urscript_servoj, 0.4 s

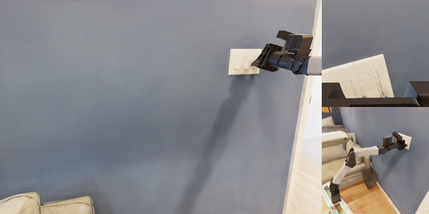R joints -10 132 131 11 -5 16, 684 -96 378, 98 -9 17, -4 -96 -26, 30. Camera -17 517 403, 95 -21 -24, -23 -97 -3
servoj([-0.1785, 2.3105, 2.2854, 0.1943, -0.0862, 0.2858])
rq_move(152)

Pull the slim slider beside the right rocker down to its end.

servoj([-0.1821, 2.2621, 2.2628, 0.1614, -0.0833, 0.2957])
rq_move(109)
